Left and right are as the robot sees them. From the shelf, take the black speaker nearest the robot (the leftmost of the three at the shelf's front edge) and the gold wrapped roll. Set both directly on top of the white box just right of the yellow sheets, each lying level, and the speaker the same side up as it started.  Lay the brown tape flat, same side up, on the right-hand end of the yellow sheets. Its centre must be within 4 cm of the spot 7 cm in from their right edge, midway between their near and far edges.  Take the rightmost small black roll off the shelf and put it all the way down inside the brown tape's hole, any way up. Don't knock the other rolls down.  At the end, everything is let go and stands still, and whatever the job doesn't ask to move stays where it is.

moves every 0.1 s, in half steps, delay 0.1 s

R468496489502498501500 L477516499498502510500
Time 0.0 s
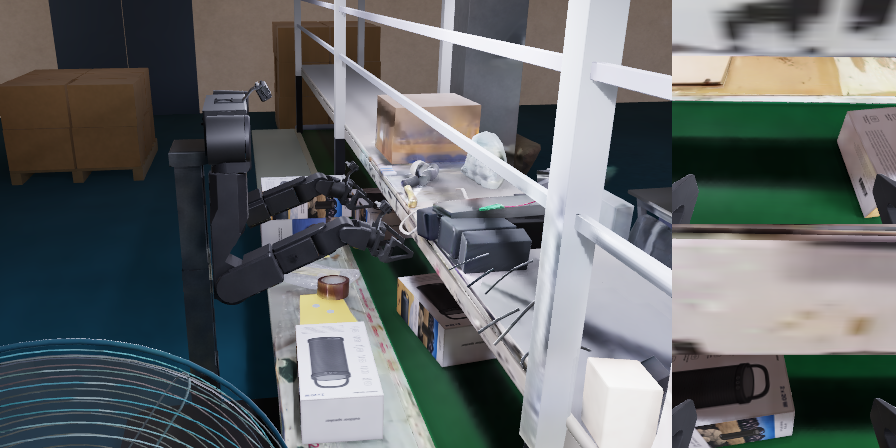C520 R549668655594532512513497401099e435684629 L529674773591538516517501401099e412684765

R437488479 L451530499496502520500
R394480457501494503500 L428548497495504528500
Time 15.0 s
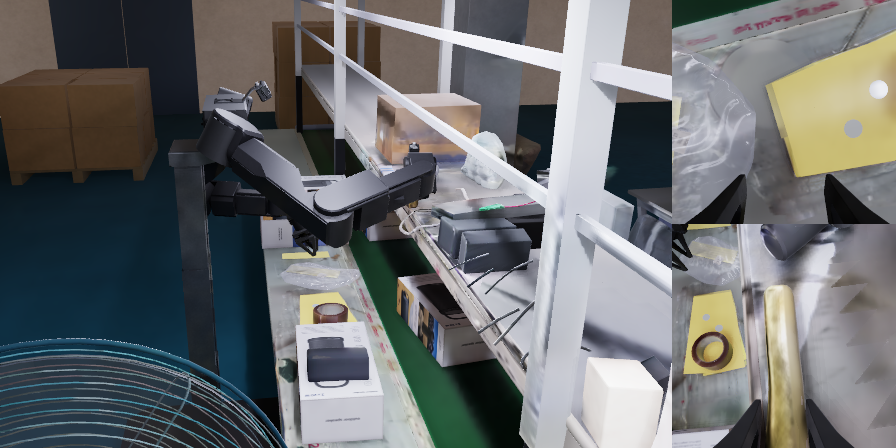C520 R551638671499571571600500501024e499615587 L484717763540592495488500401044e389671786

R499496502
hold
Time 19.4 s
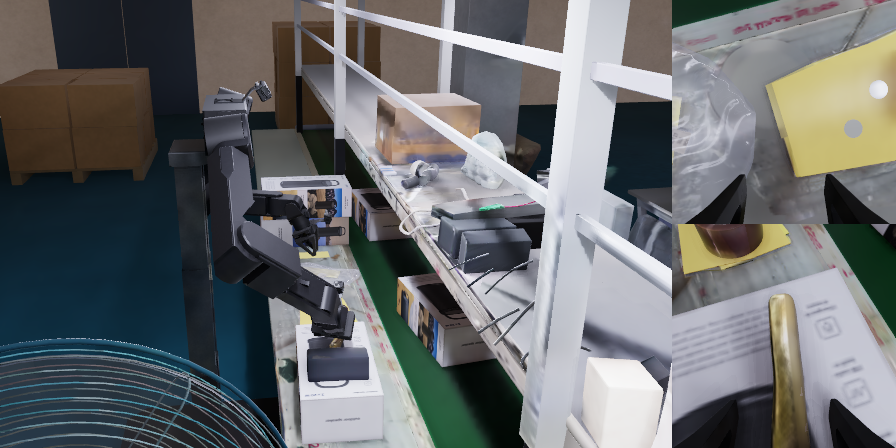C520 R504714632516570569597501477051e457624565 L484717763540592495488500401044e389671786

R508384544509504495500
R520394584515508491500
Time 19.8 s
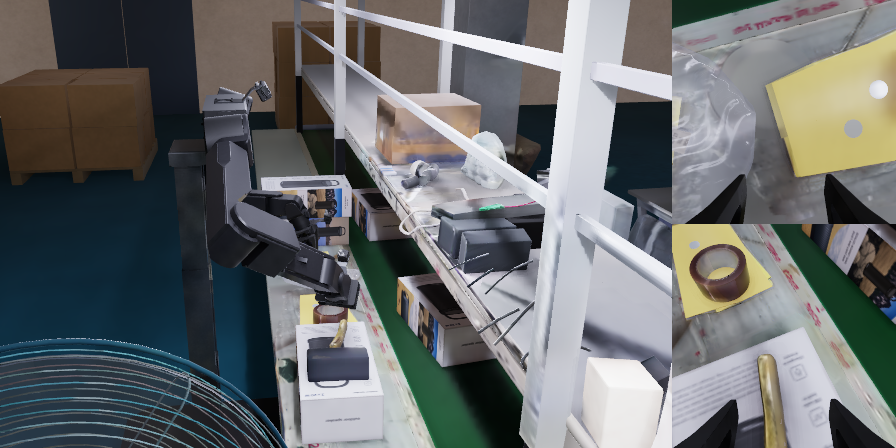C520 R508695642524566571595500468051e456617562 L484717763540592495488500401044e389671786

R533398621523510490500
R536394618522512487500
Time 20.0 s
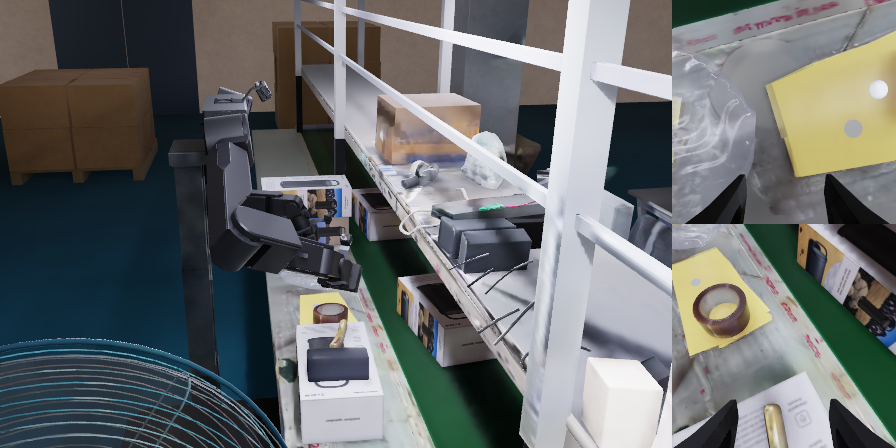C520 R512687652529561573593500463051e457621563 L484717763540592495488500401044e389671786

R533388610519512490500
R533382606518512492500e517570533
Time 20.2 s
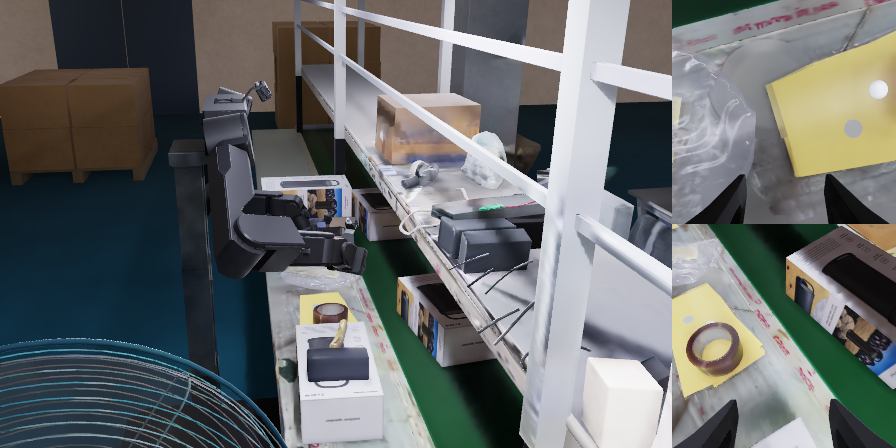C520 R516678662535557574590501457051e458627566 L484717763540592495488500401044e389671786

R538370593515516489500e525570540
R537364584515520491500
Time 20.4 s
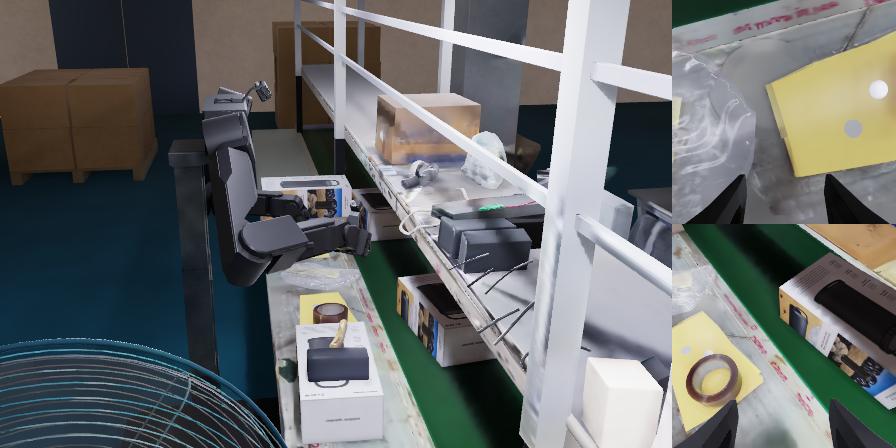C520 R521668671542555573587501450051e461633570 L484717763540592495488500401044e389671786

R532356569507518492500
R534352559505520493500
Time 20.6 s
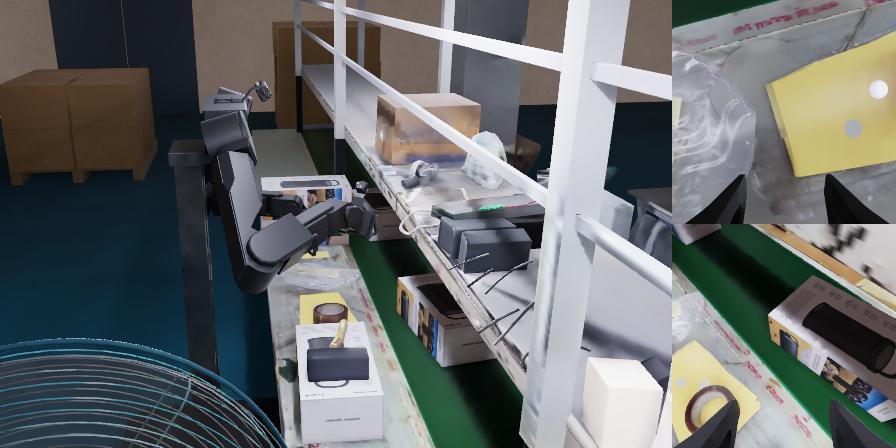C520 R525657676548555568582501442051e467639575 L484717763540592495488500401044e389671786

R534348555505520493500
R533350552504520495500
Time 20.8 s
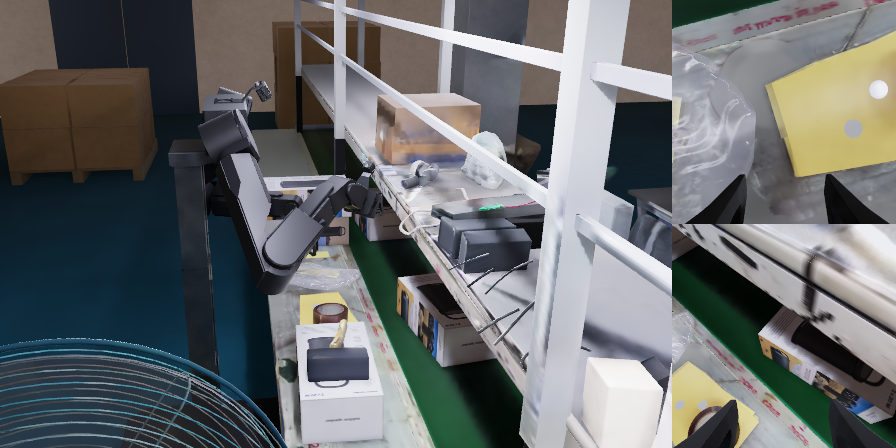C520 R530644681554556563576502434051e477642583 L484717763540592495488500401044e389671786

R553382560496514500500e631488603
R570420572489506506500e631458603
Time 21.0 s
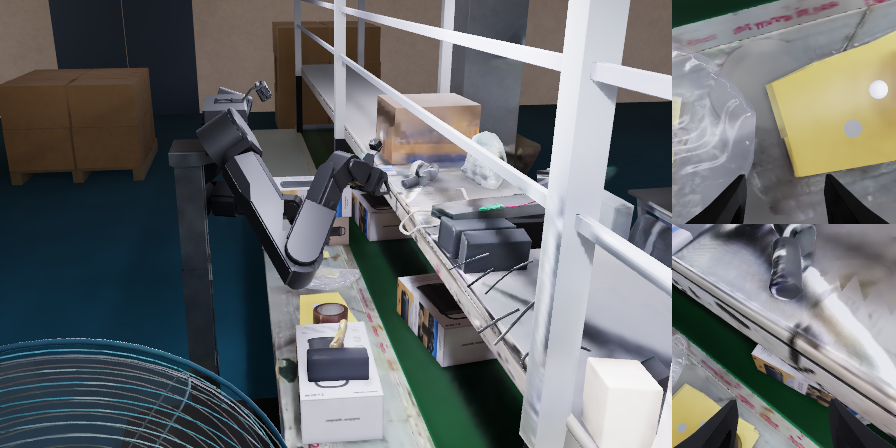C520 R534630686557557559572500431051e489641593 L484717763540592495488500401044e389671786

R578464558489506511500
R573492534487504512500
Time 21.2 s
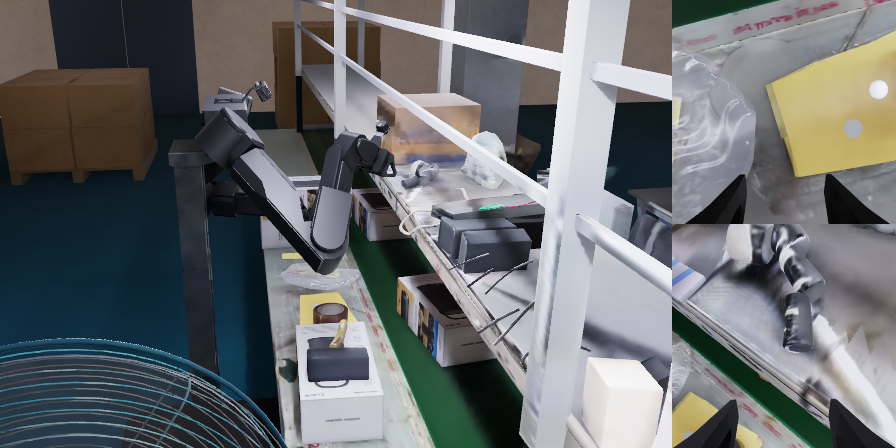C520 R541624694556560557572500430051e500637601 L484717763540592495488500401044e389671786

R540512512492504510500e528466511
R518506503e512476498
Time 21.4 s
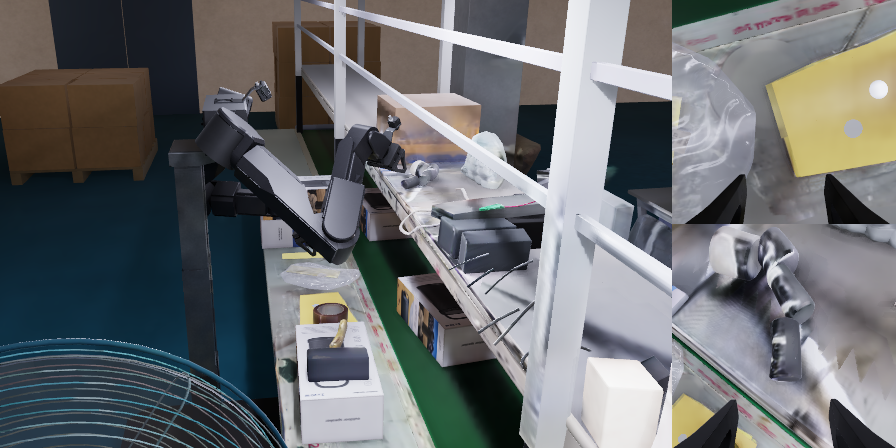C520 R547626695554564554570501429051e504634604 L484717763540592495488500401044e389671786

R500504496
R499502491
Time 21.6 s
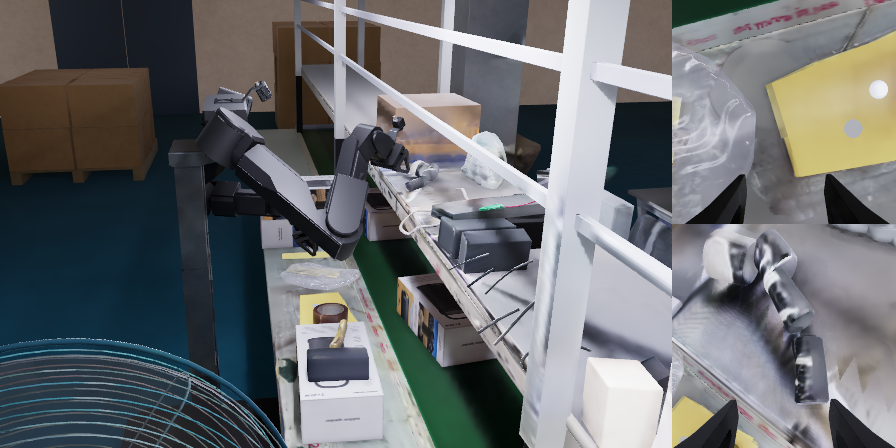C520 R547626696554565554570500429051e505633605 L484717763540592495488500401044e389671786

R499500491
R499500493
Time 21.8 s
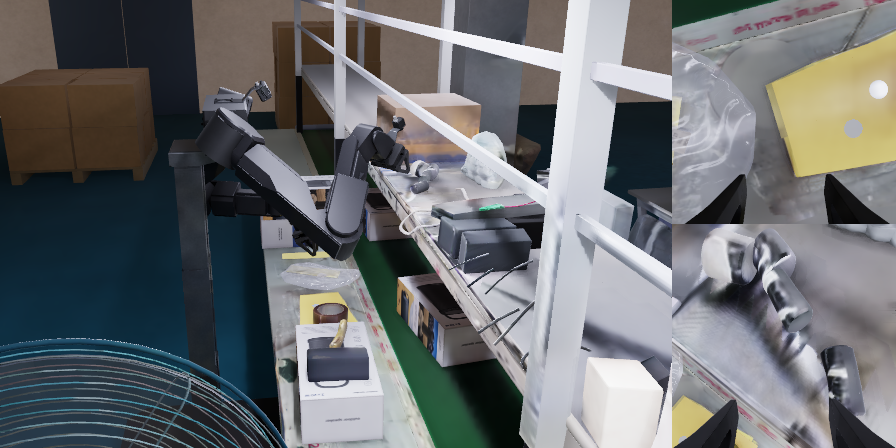C520 R547626696554565554570500429051e505633604 L484717763540592495488500401044e389671786

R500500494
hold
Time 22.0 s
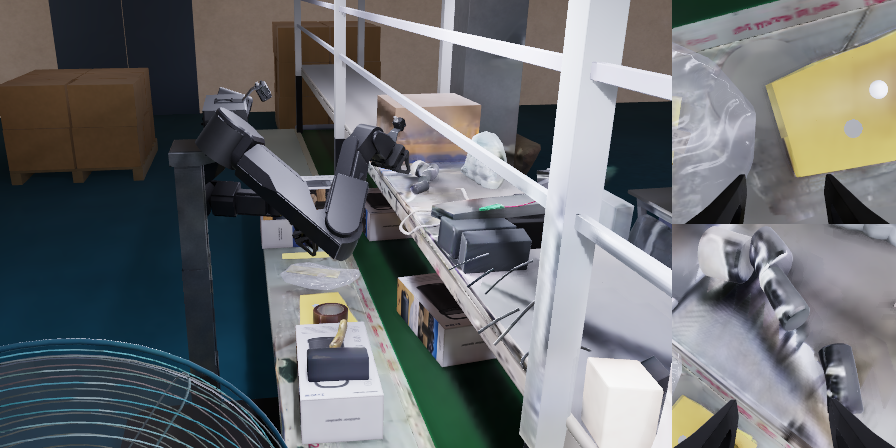C520 R547626695554565553570500428051e504633604 L484717763540592495488500401044e389671786

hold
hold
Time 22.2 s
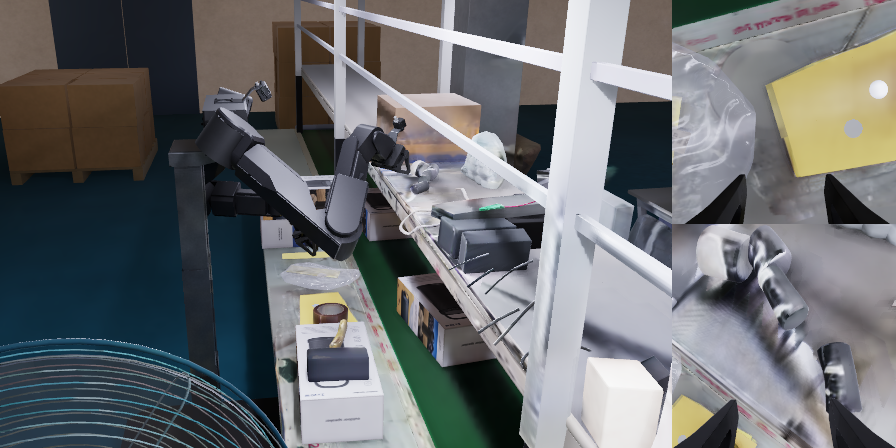C520 R547626695554565553570500428051e504632604 L484717763540592495488500401044e389671786

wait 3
R517504490
R535508477500498500500
R554516463499500502500e487476462
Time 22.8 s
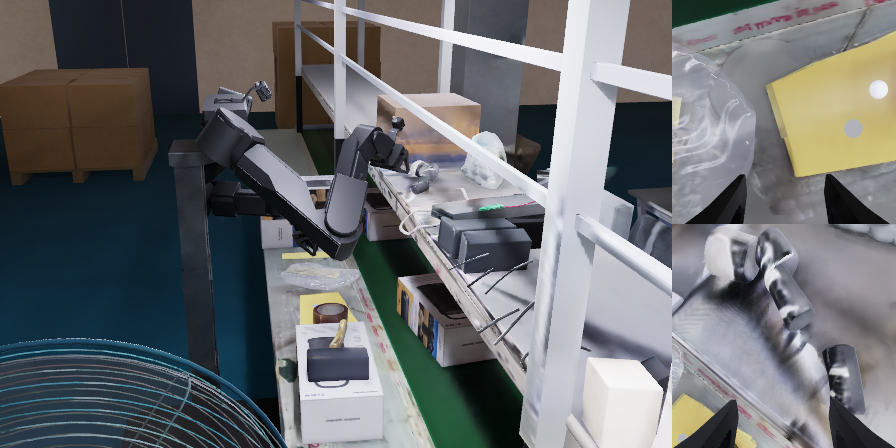C520 R547626695553564556573499432051e503632602 L484717763540592495488500401044e389671786

R568522454e487474462
R557534471496506500500
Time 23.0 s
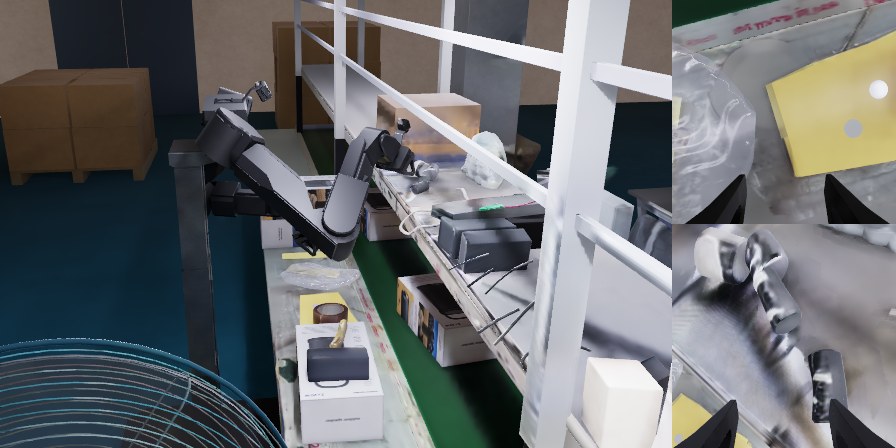C520 R553628691553564556573500432051e502630598 L484717763540592495488500401044e389671786

R539544499
R522554515
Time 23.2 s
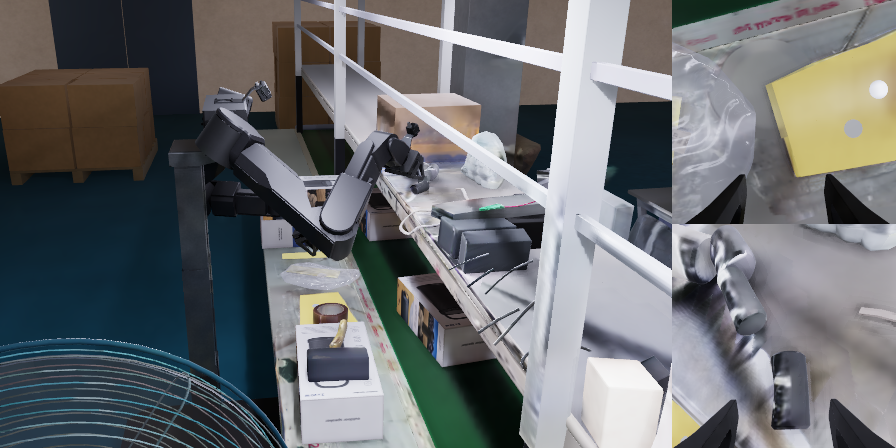C520 R557630690554563555572499431051e502629597 L484717763540592495488500401044e389671786

R518560520500500506500
R510542517
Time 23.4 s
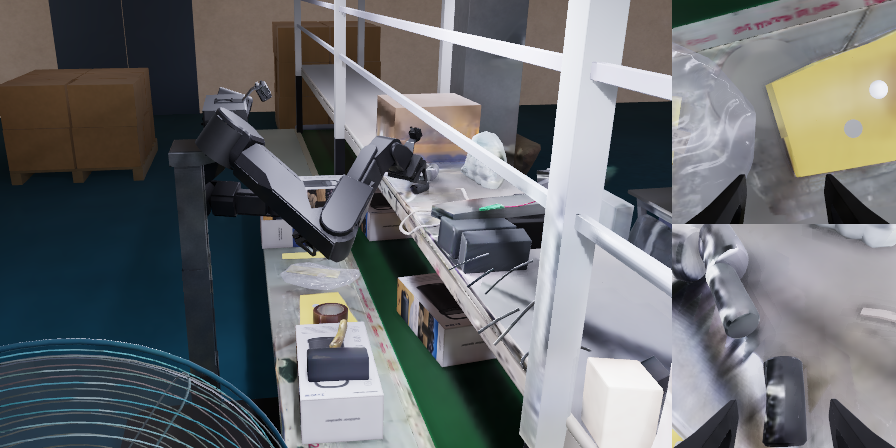C520 R559634691553564556572500431051e502630598 L484717763540592495488500401044e389671786

R506524507
R502512505499500502460
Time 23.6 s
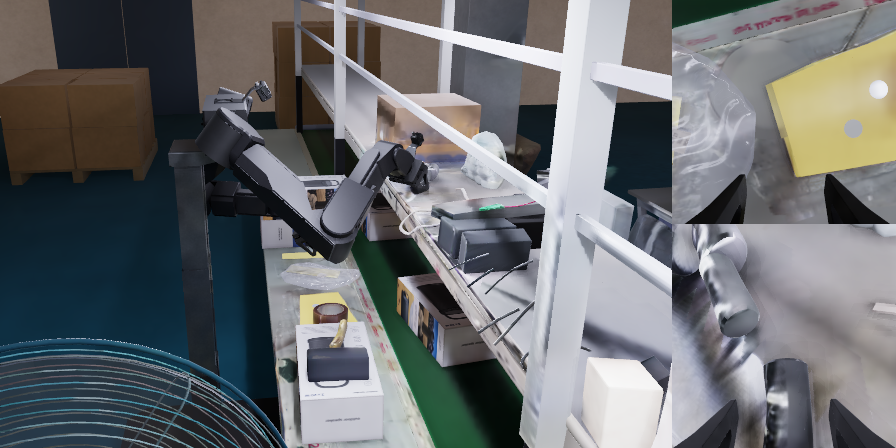C520 R559636692553564555572500431051e502631599 L484717763540592495488500401044e389671786

R503512503499500502460
R503512503499502502463
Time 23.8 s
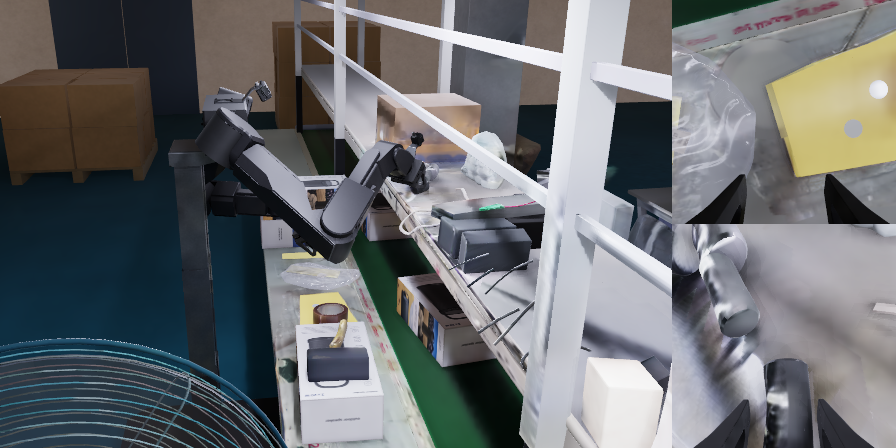C520 R559636692553564556572500431021e502631599 L484717763540592495488500401044e389671786

R503512503499502502480
R500510506499500502480
